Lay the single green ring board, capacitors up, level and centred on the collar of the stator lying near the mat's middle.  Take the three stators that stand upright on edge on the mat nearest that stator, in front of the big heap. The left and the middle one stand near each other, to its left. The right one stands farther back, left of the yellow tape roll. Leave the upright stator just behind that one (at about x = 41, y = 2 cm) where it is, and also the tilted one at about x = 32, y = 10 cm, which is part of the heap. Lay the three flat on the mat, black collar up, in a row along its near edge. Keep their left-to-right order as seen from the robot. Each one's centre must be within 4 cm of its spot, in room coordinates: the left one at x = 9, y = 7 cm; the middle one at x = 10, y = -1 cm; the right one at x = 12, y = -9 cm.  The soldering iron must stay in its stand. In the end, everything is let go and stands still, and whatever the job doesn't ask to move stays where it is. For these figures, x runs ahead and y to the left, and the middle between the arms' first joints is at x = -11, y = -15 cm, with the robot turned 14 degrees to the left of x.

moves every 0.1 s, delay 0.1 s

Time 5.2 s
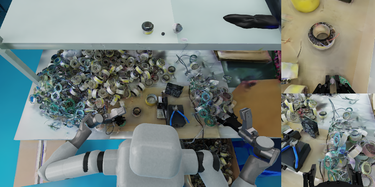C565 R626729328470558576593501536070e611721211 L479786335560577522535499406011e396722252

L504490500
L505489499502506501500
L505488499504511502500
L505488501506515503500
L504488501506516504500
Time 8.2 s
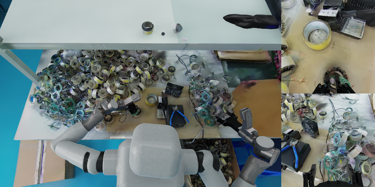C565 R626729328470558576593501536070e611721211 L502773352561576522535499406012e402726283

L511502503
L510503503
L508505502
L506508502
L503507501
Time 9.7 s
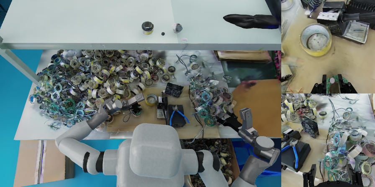C565 R626729328470558576593501536070e611721211 L507777354561576522535500406024e405728286

hold
hold
L500497500500500500512
L500494500500500500512
L500490500500500500524
L500488500501500500518
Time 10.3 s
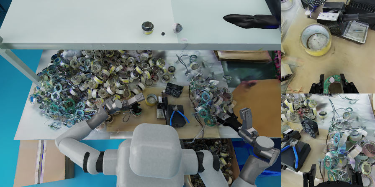C565 R626729328470558576593501536070e611721211 L507776354560576522535500406038e405728287

L501487501501500500530
L501487501500500500521e497491506
L501488501500500500512e496491507
L499490501
L500491500
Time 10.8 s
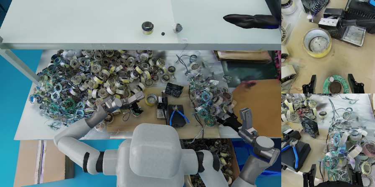C565 R626729328470558576593501536070e611721211 L507770354560577522535500406070e404725288

L500491501
L500494501
L501497500
hold
hold
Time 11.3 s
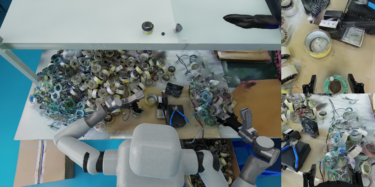C565 R626729328470558576593501536070e611721211 L507768354560577523535500406070e403724289

hold
L496497502e496495500
L481492507500502501500e487480501
L459485515500504504500e476461501
L438474523500503505500e470446495
L423460526500500504500e468438484
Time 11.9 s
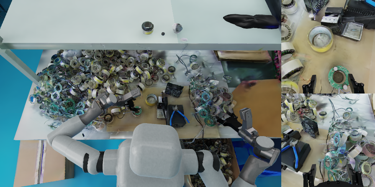C565 R626729328470558576593501536070e611721211 L497763356560578518530499405070e398714288

L415447523501497503500e470438472
L416439516502496500500e476446462
L426439508502495498500e483458458
L440449502503495497500e489472462
L463467500503497497500e495485474
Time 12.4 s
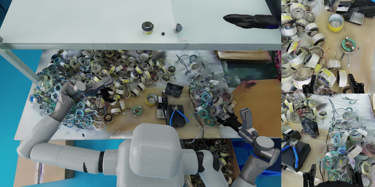C565 R626729328470558576593501536070e611721211 L460736361560578520533499406070e386690274

L483487500e498495489
L496498500
hold
hold
hold
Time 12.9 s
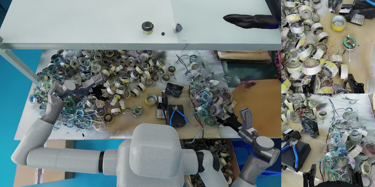C565 R626729328470558576593501536070e612721212 L454731360561576523535500406070e385686268

R498500502500500501500e500501501
R492500506502499504500e501503503
R483500513503497509500e503505506
R476500519504496514500e505508510
R469499524505496517500e506510513
R463497526504495521500e506512515
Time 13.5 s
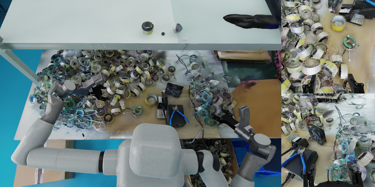C565 R616728335457547577590516541070e613724215 L454731360561576523535500406070e385686268

R457496527503494524500e507513518
R453495529502493526500e508514521
R448495528500492528500e508514523
R446495525498491528500e509513525
R445495522495489528500e509512526
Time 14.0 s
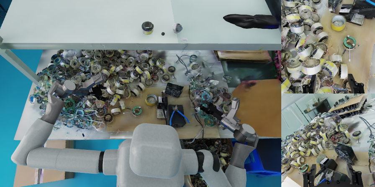C565 R595725346434522572570551549070e616729224 L454731360561576523535500406070e385686268

R444496519492488528500e509511528
R443498516490488527500e509510528
R442501511487487525500e508508528
R443503506485486522500e508507528
R446504502484485519500e508505528
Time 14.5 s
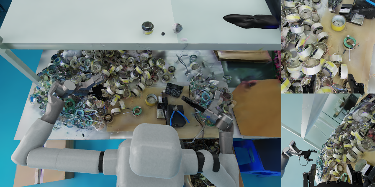C565 R563724353415496553522587543070e620734238 L454731360561576523535500406070e385686268

R449506497483485517500e508503526
R452508494483485514500e508501525
R456510490484485511500e507500523
R462510489485487509500e506499520
R468510488486488507500e506499517
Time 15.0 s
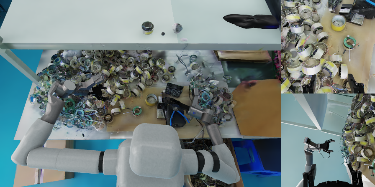C565 R542727350407487534493598519070e623735249 L454731360561576523535500406070e385686268

R474510488488489505500e505498515
R480508490490492503500e504498512
R486506493493494502500e503498508
R491504495496496501500e502499505
R497502499e501499502
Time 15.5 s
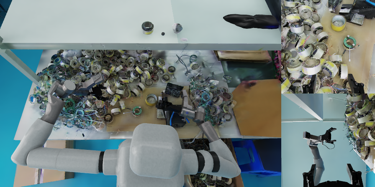C565 R532731345404485523485599499070e625735255 L454731360561576523535500406070e385686268

hold
hold
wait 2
R498503501e499501501
R490508504499500498500e496505505
R480514509498501496500e491510511
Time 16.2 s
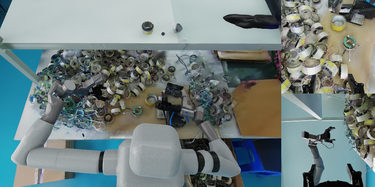C565 R530732345403487522486599498070e624735257 L454731360561576523535500406070e385686268

R469518514498500494500e486514519
R458522515497498492500e482517527
R448523515497497490500e478517534
R439523512498496488500e474516540
R433523508499493485500e471512546
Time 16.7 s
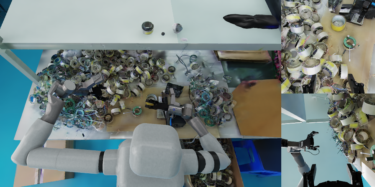C565 R511745351402504521503600492070e616741268 L454731360561576523535500406070e385686268

R429523503500491482500e469508552
R430522498502491480500e467502555
R435521492504490478500e467495555
R444522489505490475500e466489554
R455521490507491474500e467484552
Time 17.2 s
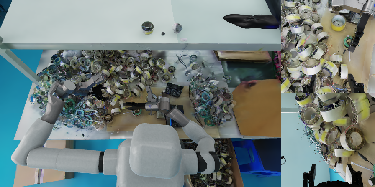C565 R479761349409540508540591496070e600743292 L454731360561576523535500406070e385686268

R467519491509491474500e469479547
R479518494511493475500e471477541
R487514498511495478500e475477534
R494511500509496481500e479479527
R498507503508497486500e484483520
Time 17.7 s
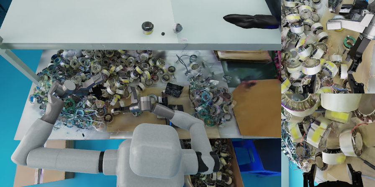C565 R468772346434575509575565515070e586734312 L454731360561576523535500406070e385686268

R499503503505499492500e490490511
R499501501502500497500e495496505
hold
hold
hold
